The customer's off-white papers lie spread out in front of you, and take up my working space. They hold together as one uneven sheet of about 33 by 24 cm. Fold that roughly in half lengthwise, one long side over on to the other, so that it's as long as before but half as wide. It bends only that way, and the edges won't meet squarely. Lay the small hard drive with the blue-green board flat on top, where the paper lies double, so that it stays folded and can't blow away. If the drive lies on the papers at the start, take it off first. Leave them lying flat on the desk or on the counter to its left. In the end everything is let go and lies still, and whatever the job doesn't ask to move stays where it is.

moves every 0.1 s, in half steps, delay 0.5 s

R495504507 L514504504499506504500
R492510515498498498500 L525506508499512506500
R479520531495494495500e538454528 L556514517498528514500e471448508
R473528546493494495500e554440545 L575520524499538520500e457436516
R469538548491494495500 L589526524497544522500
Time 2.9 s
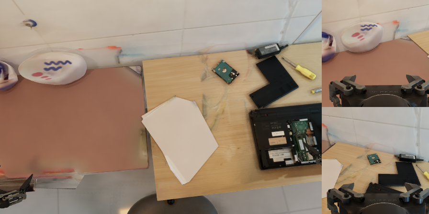C573 R621708292462560571588500547103e630677152 L395710266520560578597500475104e418677127

R470538550491494495500 L591526524496544524500
R470534552491494495500e551456575 L595524526498546524500
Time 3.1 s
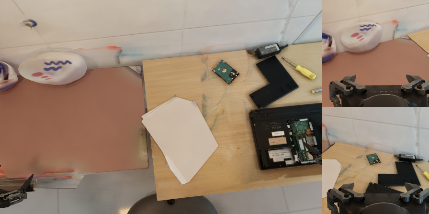C573 R621709293462560570588500547103e631676153 L396710267521560577596502472104e417676127

R472532554493494495500e549448578 L597524527499546522500
R472538550491492493500 L593524524497546522500
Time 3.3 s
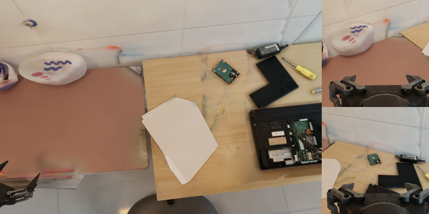C573 R618710298462562569587499549103e635673156 L402711269526561575592508462104e414671128

R472538550491492493500 L593524524496546524500
R472536552491494495500 L593524524498546524500
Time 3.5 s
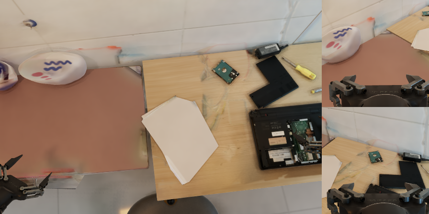C573 R616713301462564567586499550103e639670161 L409713271530564571586514451104e410668131

R472534554491494495500e526466593 L593522524499546522500
R474534555491494493500e522466596 L591524524499546522500
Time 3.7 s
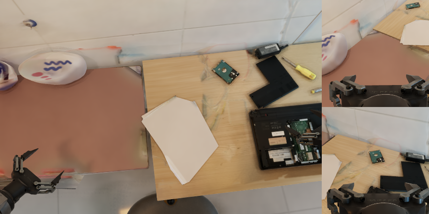C573 R612716307462567564585499552103e645666169 L418716274535567565575521437104e404665135

R474538553491494493500 L589524524498546524500
R476536555493494495500 L589524524496544524500
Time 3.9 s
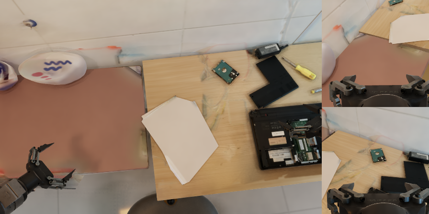C573 R609720313462570561584498555103e649662177 L427718277540571558562526426104e397663143

R476536555491494493500 L589524524496544524500
R476536555491496493500 L585524527498544524500
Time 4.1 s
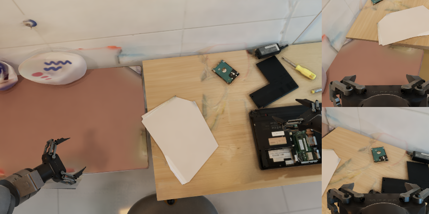C573 R605725320462573557582498557103e653660189 L439721281543576549541531415104e388660156

R474536555493496493500 L585522529499544522500
R478538553491494493500 L583524527499544522500
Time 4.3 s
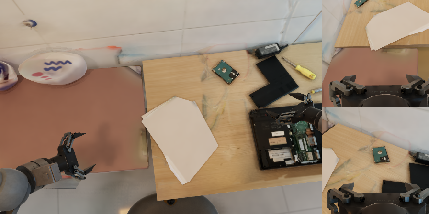C573 R601728325462576553580498560103e655656199 L449724284544580541524534409104e382658169

R476538553491494495500 L581524528498544524500
R476536555491496495500 L582522531498544524500
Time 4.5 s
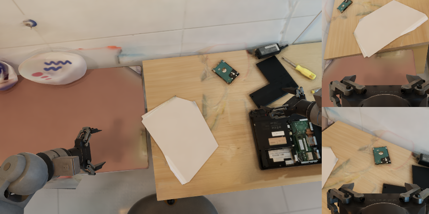C573 R599731330462577551579498561103e656655207 L456725285543583535510534407104e379657181

R478538555491496493500 L584522535498544524500
R477536557493494493500 L582522533498542524500
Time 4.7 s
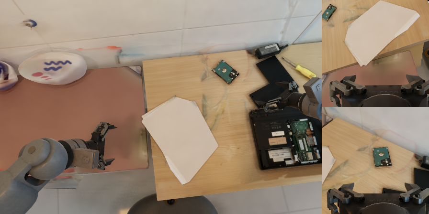C573 R595735337463580547577498563103e655654219 L468728289540588526486533407104e377654203

R478538553491494493500 L582522535500542524500
R478536555491496493500 L582522535500542524500
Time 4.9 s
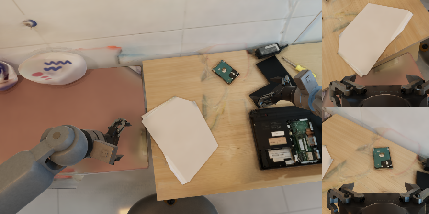C573 R592738342464582544575498566103e653653229 L477731291536592519468531410104e380652220

R477534557493496493500e446482587 L581522537498542524500
R480534550493496495500e446478577 L572520535499538522500
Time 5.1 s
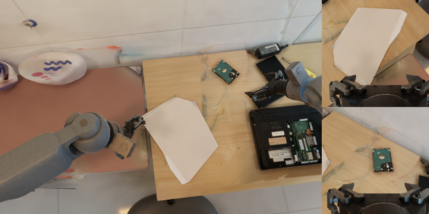C573 R588742348465585540574499567103e651652238 L486733294530595512450526417104e387649238

R489526549495496493500 L562516534501532518500
R495516536 L541510524500520512500e581472537
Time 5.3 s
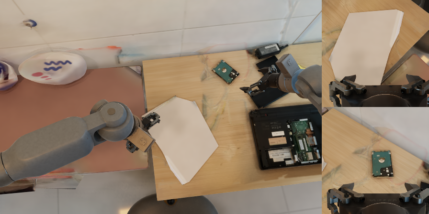C573 R586745352466586538573499569103e648652245 L493735296525596508439522424104e394647250

R497512520496500497500 L526506518501512508500e556470521
R501508508e483486518 L508502515501506504500
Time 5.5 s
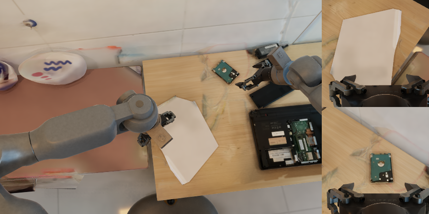C573 R582748358467588534571499571103e643652254 L502738299517598505425516435104e407645263

R501502504e490486511 L501502506
R508498503 L497500504
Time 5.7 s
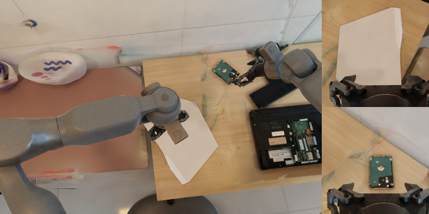C573 R579752362468589531569500572103e638650263 L510740301510600502415509448104e420643272

R503498505
R504498503
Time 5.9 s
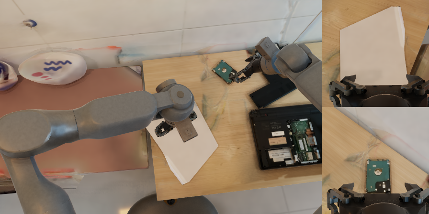C573 R578754367469590530569500573103e633649268 L516741303504600501410504456104e430640277

hold
hold
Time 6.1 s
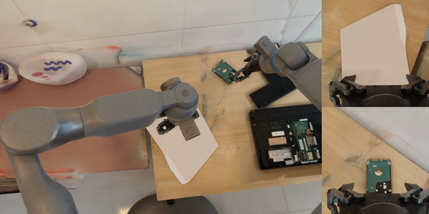C573 R577755367469591528569501573103e632649270 L517741305503600501409504458104e432639277

hold
hold
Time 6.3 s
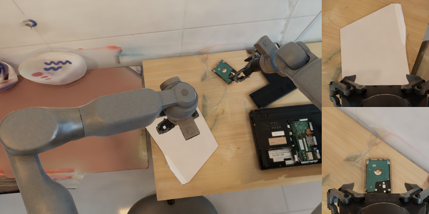C573 R578755367469591528569500573103e632648270 L517742305503600501409504458104e432639277

R493516505500500500493 L509508507502500500492
R486534510500500500493 L518514513502500498492
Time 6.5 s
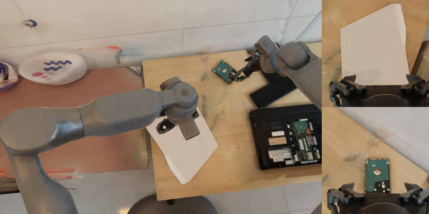C573 R578755367470591529569500573103e632648270 L517742305503600501409503458104e432639278

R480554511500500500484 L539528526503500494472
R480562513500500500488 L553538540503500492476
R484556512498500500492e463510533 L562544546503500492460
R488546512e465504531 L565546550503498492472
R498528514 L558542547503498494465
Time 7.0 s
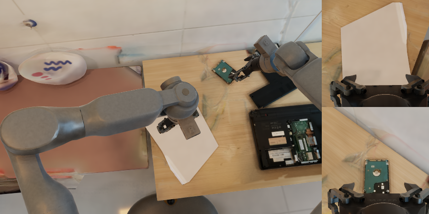C573 R577756368469591529569500573100e631649271 L518742306504600501409504458100e433640278

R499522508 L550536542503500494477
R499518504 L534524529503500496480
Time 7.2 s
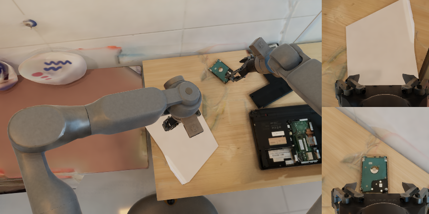C573 R575762370469591529569500573091e628651273 L522745309506600503409507458084e436642280

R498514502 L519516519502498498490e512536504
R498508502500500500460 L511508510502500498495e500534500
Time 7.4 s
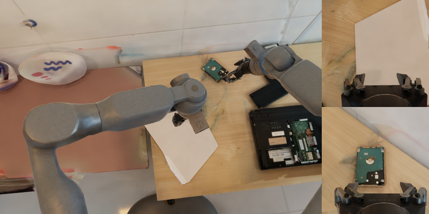C573 R573767371469591528569501573087e625653277 L529750313509600504410510459061e442646282

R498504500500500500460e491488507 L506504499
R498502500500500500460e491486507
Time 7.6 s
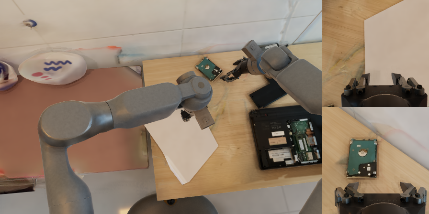C573 R572769372469591529569500573086e623653278 L534753317510599504410511458046e446649283

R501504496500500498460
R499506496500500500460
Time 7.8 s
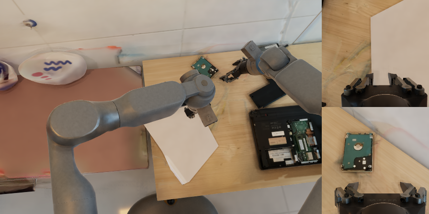C573 R572771372469591529569500573086e622654279 L538756321512599506410513459030e449652284

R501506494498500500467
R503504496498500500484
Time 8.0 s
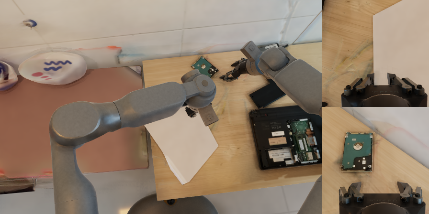C573 R572772373469591529569500573076e621654279 L539757321513599506410514458027e450655284

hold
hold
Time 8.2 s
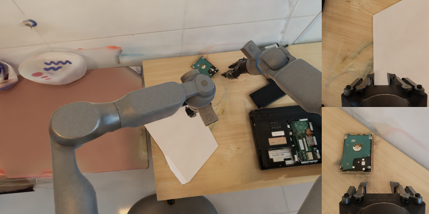C573 R572771373469591529569500572046e620653280 L539757321513599506410514458027e449655284

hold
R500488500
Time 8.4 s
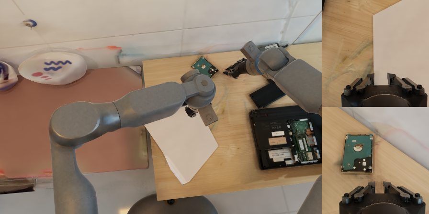C573 R571771373469590530569500573017e620653280 L539757321513599506410514458027e449655284

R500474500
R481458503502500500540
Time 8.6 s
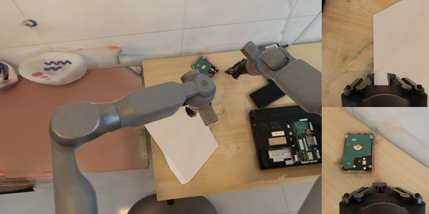C573 R572772373469591529569500572000e620653280 L539757321513599506410514458027e449655284

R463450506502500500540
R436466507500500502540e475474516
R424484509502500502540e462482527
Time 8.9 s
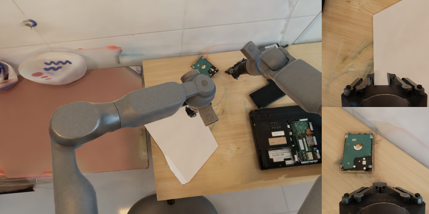C573 R572772372469591529569500572000e620653280 L539757321513599506410514459027e449656284

R424500507500498500540
R430502508500498500536
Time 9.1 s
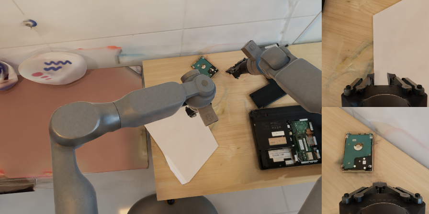C573 R572769372470591529569500572004e621651280 L539757321513599506410514459027e449656284

R448516512502498500521
R468530513500500502509
